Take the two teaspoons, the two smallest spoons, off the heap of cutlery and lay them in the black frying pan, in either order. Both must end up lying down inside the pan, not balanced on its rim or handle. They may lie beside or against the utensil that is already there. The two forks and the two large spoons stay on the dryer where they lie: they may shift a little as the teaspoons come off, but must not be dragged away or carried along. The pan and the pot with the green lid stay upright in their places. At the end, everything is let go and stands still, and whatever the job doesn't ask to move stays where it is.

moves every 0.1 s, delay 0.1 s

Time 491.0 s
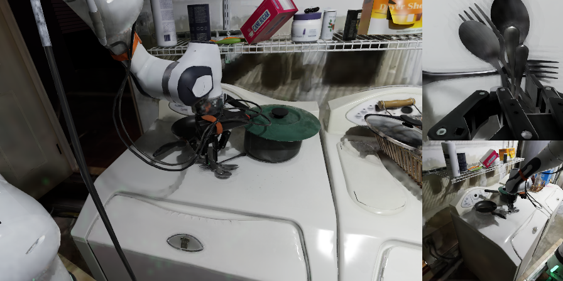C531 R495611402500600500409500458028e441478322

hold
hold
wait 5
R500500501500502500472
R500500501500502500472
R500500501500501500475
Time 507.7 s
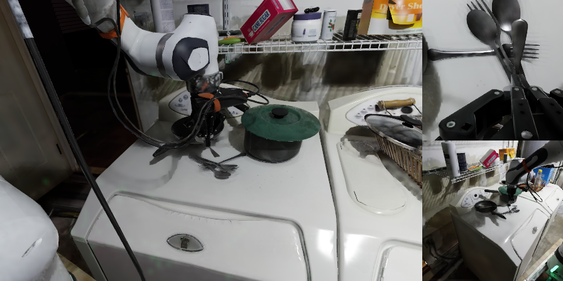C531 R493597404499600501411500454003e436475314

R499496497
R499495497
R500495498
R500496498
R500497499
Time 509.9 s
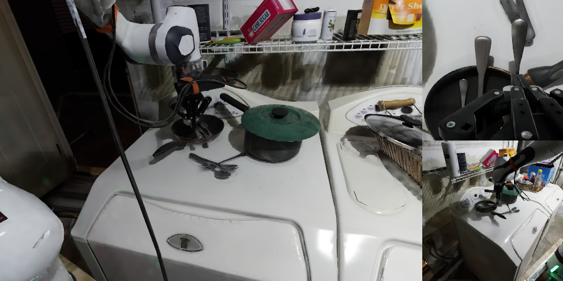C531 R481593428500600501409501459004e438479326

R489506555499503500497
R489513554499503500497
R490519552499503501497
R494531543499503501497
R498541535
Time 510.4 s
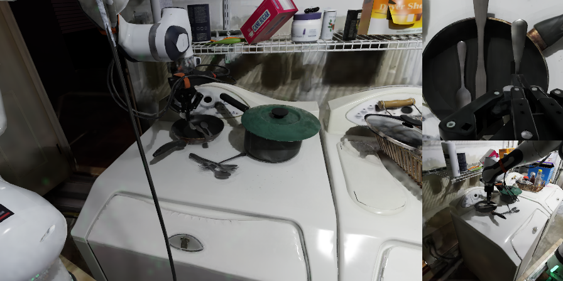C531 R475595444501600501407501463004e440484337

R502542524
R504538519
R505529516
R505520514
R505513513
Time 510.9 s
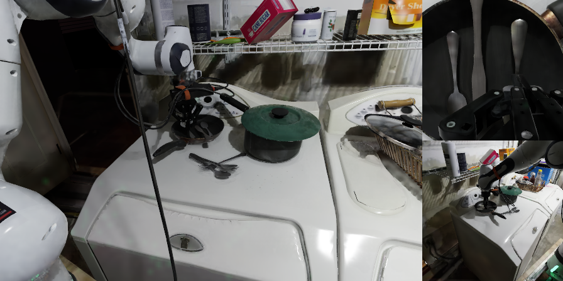C531 R474606448499600498407499464004e443490345

R504509512
R504508512502500499514
R504508511502500499510
R504502511502500499508
R504496511
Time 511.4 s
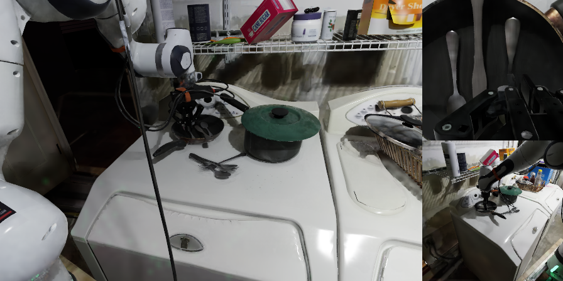C531 R474608449500600498407499464013e443490346

R504482511
R503469509
R500458503
R498451498
R493452489500500500540
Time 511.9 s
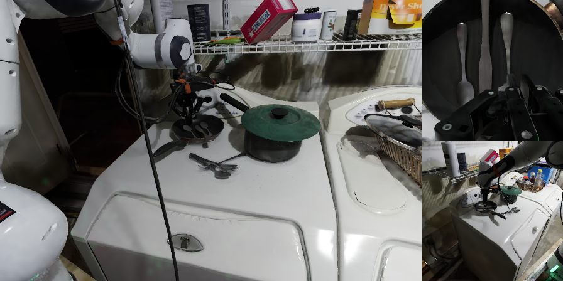C531 R475599451501600500407501464013e442489344

R489456482500500501540
R490472484500500501540
R492487487499500501540
R494499491499500501540
R496506495499500502540
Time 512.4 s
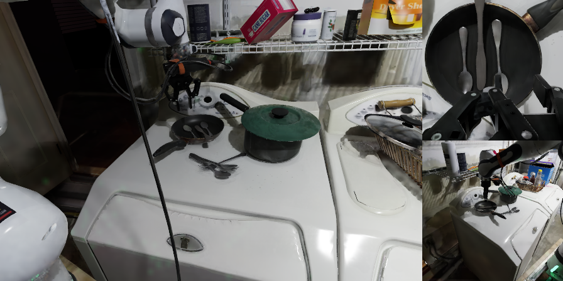C531 R473585447501600500407502464047e439484337

R497507497500500502537
R498506498500500501528
R498504500500500501519
R499502501501500501511
R499501502
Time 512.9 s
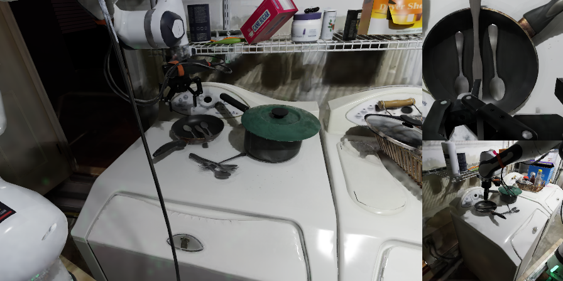C531 R472586446501600499407501464087e439484336

R499500503
R500500503
R501500502
R501500502
hold
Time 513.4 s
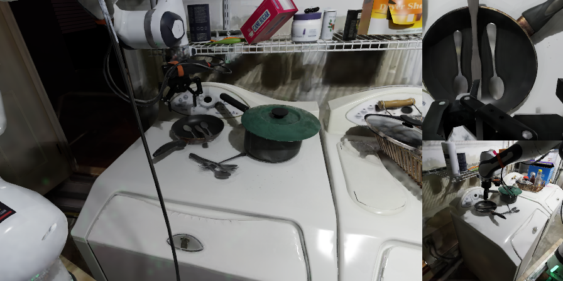C531 R472586446500600499406500465088e439484336

hold
hold
hold
hold
hold
hold
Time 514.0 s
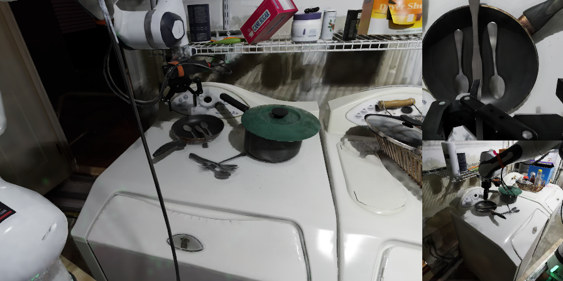C531 R472586446500600500406500465088e439484336

hold
hold
hold
hold
hold
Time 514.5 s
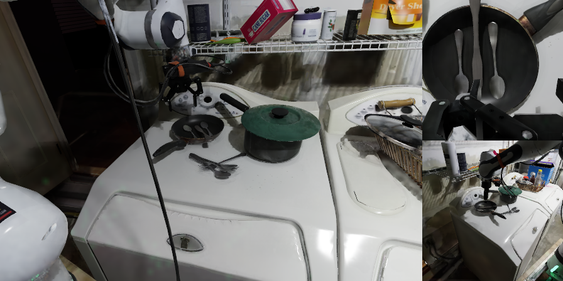C531 R472586446500600500407500464088e439484336

hold
hold
hold
hold
hold
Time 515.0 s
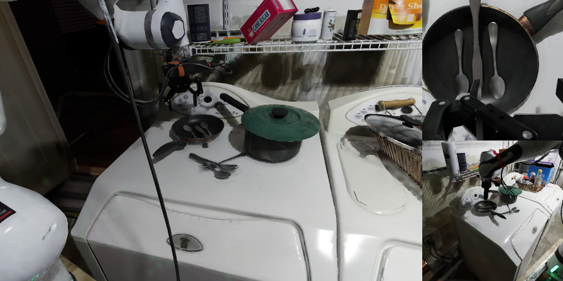C531 R472586446500600500407500464088e439484336

done
